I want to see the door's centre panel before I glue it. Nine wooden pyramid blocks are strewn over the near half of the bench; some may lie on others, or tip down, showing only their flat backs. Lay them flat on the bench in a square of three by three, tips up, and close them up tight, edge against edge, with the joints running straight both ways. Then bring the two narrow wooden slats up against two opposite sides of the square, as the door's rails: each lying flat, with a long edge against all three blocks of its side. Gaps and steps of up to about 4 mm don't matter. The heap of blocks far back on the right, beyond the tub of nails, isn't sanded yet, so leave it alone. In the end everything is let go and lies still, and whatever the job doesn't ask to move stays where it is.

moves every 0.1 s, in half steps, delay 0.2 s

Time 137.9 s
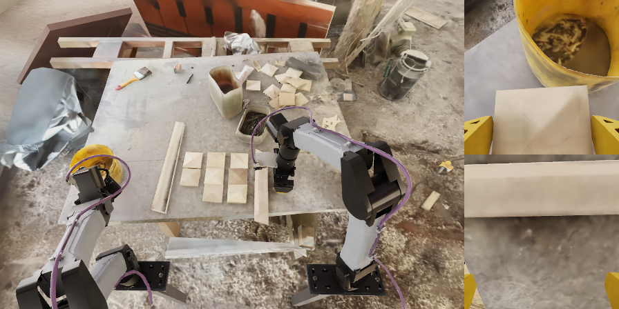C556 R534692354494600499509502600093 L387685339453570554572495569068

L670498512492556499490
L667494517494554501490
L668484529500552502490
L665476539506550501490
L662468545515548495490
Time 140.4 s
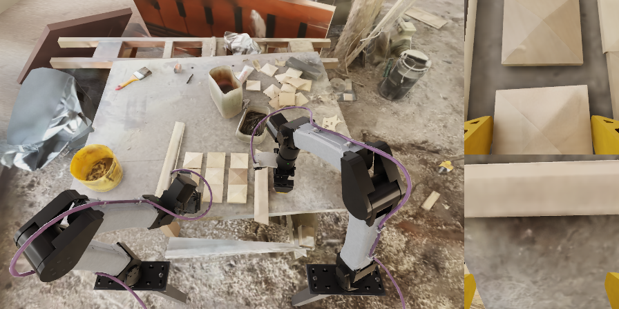C556 R534692354494600499509502600093 L452704343505580560600501490068

L496496502
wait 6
L502504504
L505508511
L504510517
L506512523
L508510523
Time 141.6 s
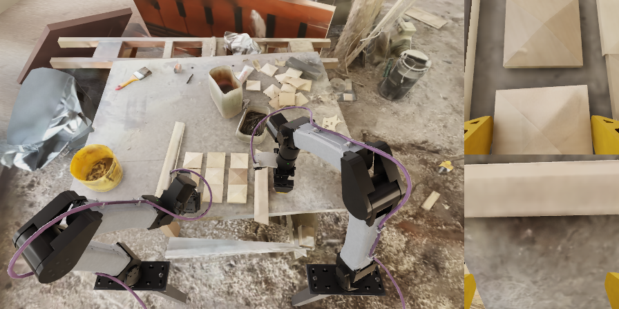C556 R534692354494600499509502600093 L452704343505579561600501490068

L512506519
L512504515
L511504513
L509504511
L509504511
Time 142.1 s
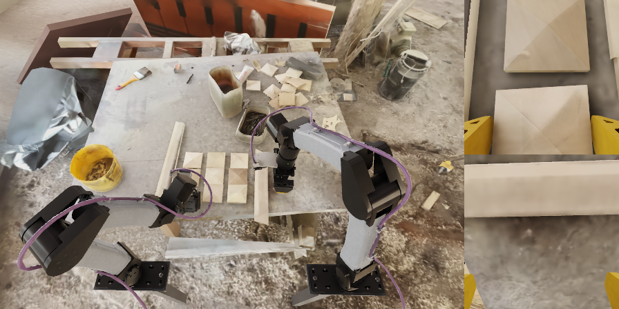C556 R534692354494600499509502600093 L452705345504579561600502491068

L509504509
L509504507
L506504503
L504504498
L504504500
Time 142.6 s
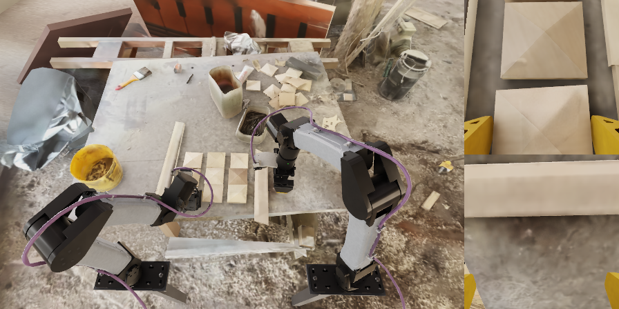C556 R534692354494600499509502600093 L453705346504579562600501491068

L504504504
L503504508
L501504510
L501504510
L501504508
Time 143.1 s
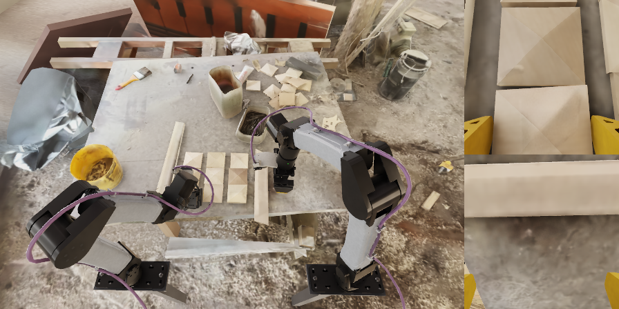C556 R534692354494600499509502600093 L453705348505579561600501491068

L501502508
L499502508
L499502506
hold
hold
